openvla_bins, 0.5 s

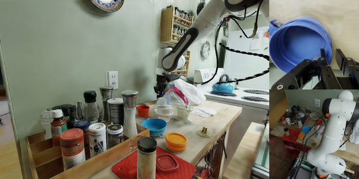R 187 48 979, -5 93 37, -71 22 -66, 24. Camera 303, 1 -98 -19

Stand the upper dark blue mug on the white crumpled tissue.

128 128 128 128 128 128 1
